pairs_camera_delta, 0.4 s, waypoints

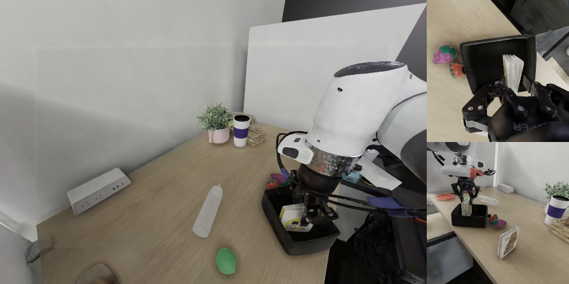R 232 186 389, 4 85 53, 4 53 -85, 44. Camera 468, -3 -85 -53

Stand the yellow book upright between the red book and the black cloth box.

position x=-6 y=+6 z=+8 rotation rx=+0.3 ry=-0.2 rz=+0.1 grip=-44
